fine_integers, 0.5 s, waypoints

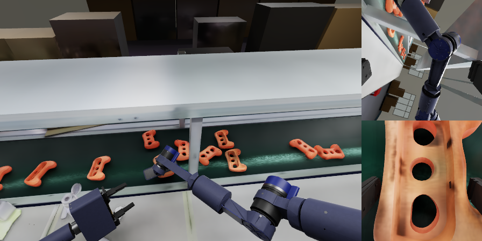R 568 91 29, 58 6 -81, 34 -93 17, 69. L 325 179 222, 62 -78 -5, 30 18 94, 81. Base. Camera 45 -3 794, 76 0 -65, 0 -100 0
56756,9059,2908,28774,5842,9382,6917,32509,17892,22156,14196,7987,2398,8120,0,0,0

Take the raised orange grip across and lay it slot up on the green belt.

56756,9059,2908,28775,5841,9382,8200,32563,17866,22256,14276,7920,2319,8200,0,0,-5
